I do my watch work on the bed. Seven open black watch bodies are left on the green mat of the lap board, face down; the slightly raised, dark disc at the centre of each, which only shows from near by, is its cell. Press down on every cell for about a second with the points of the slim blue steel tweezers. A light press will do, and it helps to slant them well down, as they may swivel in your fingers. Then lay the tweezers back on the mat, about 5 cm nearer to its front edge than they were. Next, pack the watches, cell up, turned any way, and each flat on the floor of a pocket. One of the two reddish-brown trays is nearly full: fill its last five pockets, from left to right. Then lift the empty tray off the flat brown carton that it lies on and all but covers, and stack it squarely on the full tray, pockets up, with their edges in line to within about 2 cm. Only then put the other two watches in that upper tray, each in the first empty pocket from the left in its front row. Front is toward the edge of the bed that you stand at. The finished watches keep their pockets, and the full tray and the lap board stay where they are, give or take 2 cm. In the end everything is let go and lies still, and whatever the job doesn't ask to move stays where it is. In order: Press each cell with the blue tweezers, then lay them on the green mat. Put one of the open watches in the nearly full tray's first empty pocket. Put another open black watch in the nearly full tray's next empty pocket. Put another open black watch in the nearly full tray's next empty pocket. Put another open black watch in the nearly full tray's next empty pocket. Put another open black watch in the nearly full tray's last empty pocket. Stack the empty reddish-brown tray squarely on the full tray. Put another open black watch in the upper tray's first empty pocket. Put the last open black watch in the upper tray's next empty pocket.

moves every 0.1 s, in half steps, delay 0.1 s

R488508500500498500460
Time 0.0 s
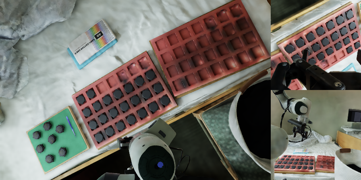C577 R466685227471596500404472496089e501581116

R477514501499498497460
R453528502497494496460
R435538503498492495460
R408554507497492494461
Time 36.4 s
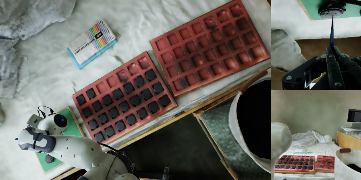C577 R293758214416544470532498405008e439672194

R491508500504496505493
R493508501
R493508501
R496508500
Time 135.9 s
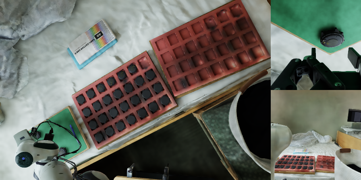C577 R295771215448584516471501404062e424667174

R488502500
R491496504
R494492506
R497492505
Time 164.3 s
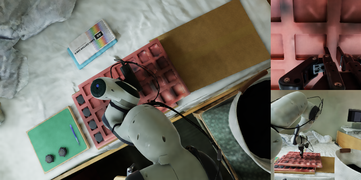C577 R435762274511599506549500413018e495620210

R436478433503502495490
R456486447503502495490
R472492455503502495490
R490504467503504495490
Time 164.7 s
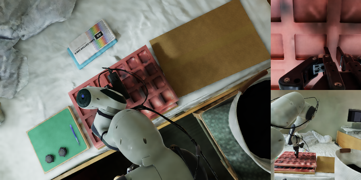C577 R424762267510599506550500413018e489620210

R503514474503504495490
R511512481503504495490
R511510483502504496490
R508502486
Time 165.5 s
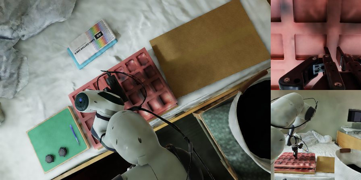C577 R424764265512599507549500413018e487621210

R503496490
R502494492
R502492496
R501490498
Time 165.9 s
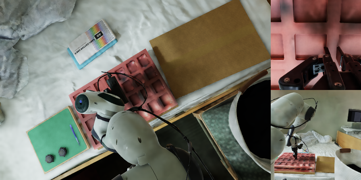C577 R424765264512599507548500412018e487621210

R503490499
R503492499
R501494498
hold
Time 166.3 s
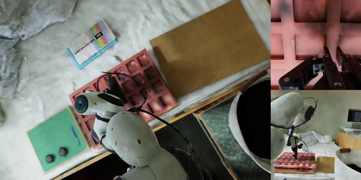C577 R424764264513599508549500413018e487620210

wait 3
R496508500
R492514498
R489520499
R488524498
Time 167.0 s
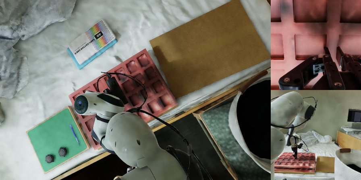C577 R424763264513599508548500413018e487619209

R488528500
R490532501
R493534505
R493536508
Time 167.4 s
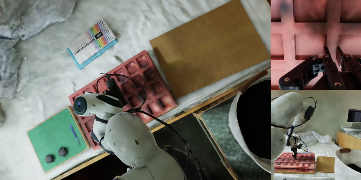C577 R423765262513599507548500413018e486620210

R494536511
R493534512
R492530514
R491526516
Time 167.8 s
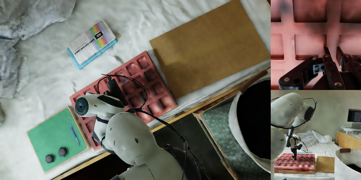C577 R423767262513599507548500413018e486621210

R491524516
R491522516
R492520514
R491520513
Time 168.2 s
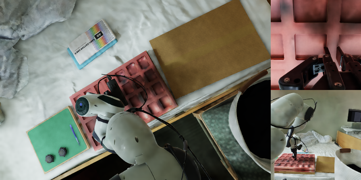C577 R423767262513599507548500413018e485622210

R492520511
R493516508
R495510504
R498502504
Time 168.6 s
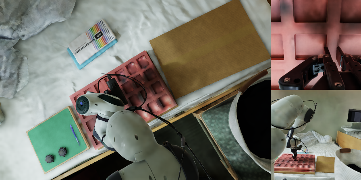C577 R422769263513599507549500413018e485624211

hold
hold
hold
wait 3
R500502500500500500523
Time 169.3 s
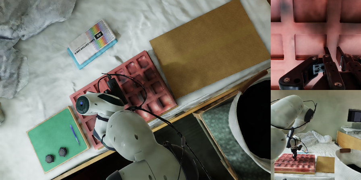C577 R422769263513599507548500413018e485624211

R500502500500500500523
R500502500500500500522
R501502498498500499513
R502500496
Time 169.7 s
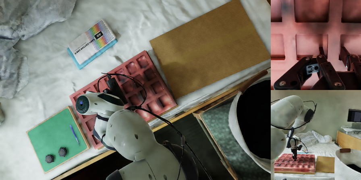C577 R422770264512599507548501412040e485624211

R502498496
R502498496
R502498496
R502498496
R502498496
R502498496
R502498496
R502486496
R502472496
R498452492
R495434488
R482434474497496501500
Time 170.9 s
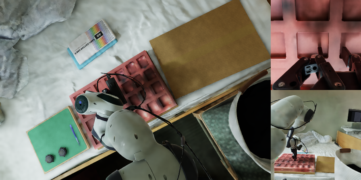C577 R420768264512599507548500412040e484624211

R475440462496494503500
R459456437493490505500
R446470420492488507500
R429478404489486508500
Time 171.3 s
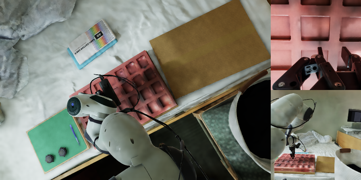C577 R412763259509599505551500414040e483621210

R415482397488486509500
R403486394489484512522
R396490393488484514522
R392494393487484516519
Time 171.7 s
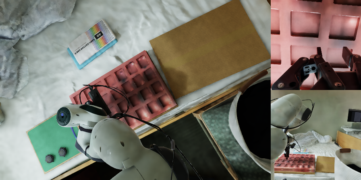C577 R398762244504600501557498418052e479621209

R390498397487486516510
R386498399486486517500
R384498403488486518500
R381498405488486518500
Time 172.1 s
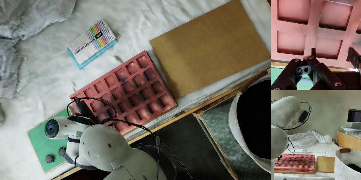C577 R382762228499600495563497423062e472624208

R380498407488486518500
R377500408488486518500
R376500410487486520500
R374500409487486520500
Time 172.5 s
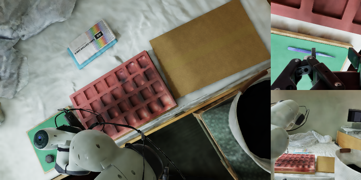C577 R365762213493599489569497428062e465629207

R374498409487486520500
R380498416488486518500
R386498422488486518500
R400508436490488515500
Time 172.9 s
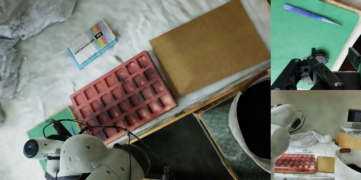C577 R349763198487598483574498433062e457636206

R414516449491490513500
R439530466492494511500
R454540480492496510500
R470542493495498509500
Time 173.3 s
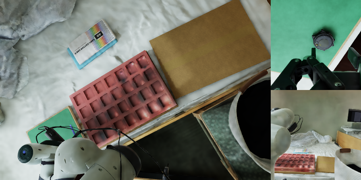C577 R340767190485596478577498436062e451643204

R477540504498498508500
R482524508501500507500
R484510509502498505500
R485496510503498506500
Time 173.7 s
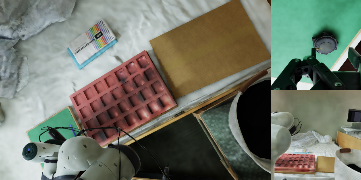C577 R339773190484596476577497436062e449649204

R485490510503498506500
R488490509503498506500
R491490509503498506500
R493492508
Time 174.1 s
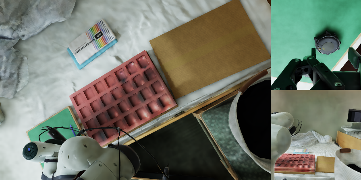C577 R337773190483596476577498436062e449649204

R497494505
R500496504
R503496504
R504496502
